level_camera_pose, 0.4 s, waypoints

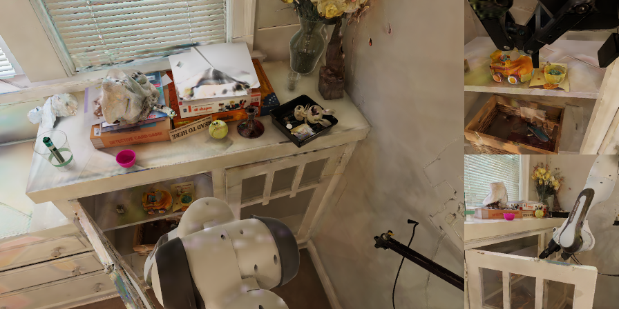R -143 979 486, -18 80 57, 94 -2 33, 74. Camera 747, 0 78 63, 100 0 0
R464745372482580557594498533074

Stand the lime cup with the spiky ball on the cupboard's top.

R453769406477561576596500529074
